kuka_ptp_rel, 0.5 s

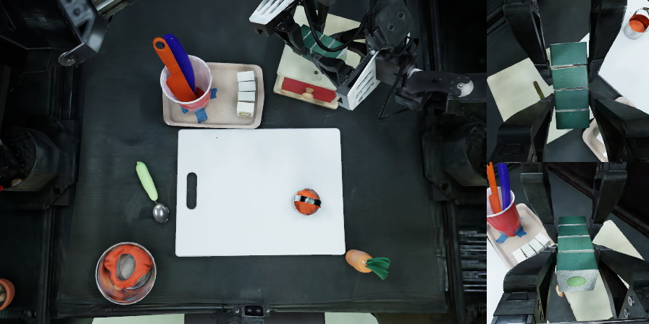R joints -13 -22 51 -86 24 101, 163 -125 197, 57 67 -48, 76 -65 -1, 37. L joints 31 43 -49 -40 83 73, 183 -103 188, -45 -48 -75, -73 69 0, 36. Camera -99 17 713, 14 0 -99, -1 -100 0

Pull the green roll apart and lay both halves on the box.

R: PTP_REL {A1 1.40, A2 -1.74, A3 0.76, A4 2.42, A5 1.35, A6 -1.88}
R: GRIP(20.1)
L: PTP_REL {A1 0.49, A2 -1.11, A3 2.51, A4 -0.22, A5 -1.00, A6 1.18}
L: GRIP(20.2)
